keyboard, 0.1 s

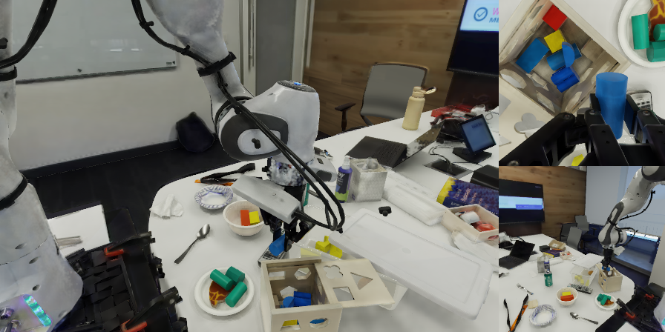R 73 451 514, -2 100 0, -73 -2 69, 28. Camera 651, 0 45 89, 100 0 0

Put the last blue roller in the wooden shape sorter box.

> d5 s10 x27
